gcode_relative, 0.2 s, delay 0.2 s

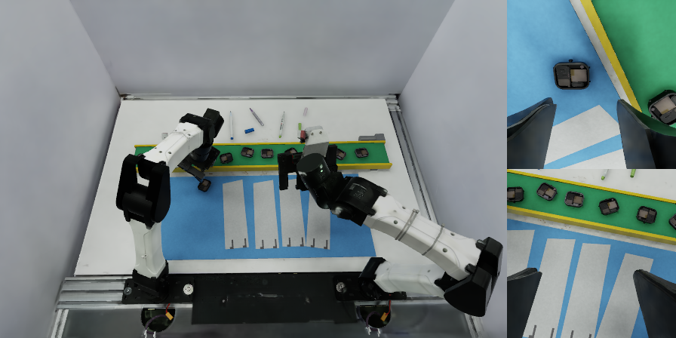R 267 -100 248, 86 18 -49, 19 -98 -3, 89. L 366 192 79, 14 30 -94, 89 -46 -1, 62. Camera -162 26 962, 52 0 -86, -1 -100 -1

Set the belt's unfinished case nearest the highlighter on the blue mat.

T2 G91 G1 X14.2 Y-12.3 Z-2.1 A0.3 B-0.1 C-7.8 S63.0
